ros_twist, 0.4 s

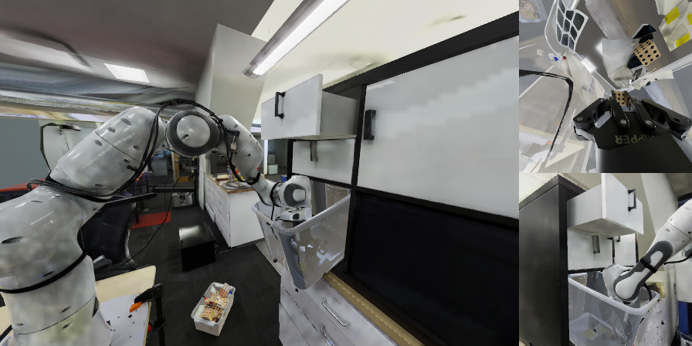R 665 -57 75, -12 -23 -97, 71 -70 8, 25. Camera 228 -465 523, 49 86 -15, 87 -49 1

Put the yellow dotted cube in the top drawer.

twist: {linear: {x: 0.000, y: 0.000, z: 0.000}, angular: {x: 0.00, y: 0.00, z: 0.00}}
gripper: {position: 0.001}
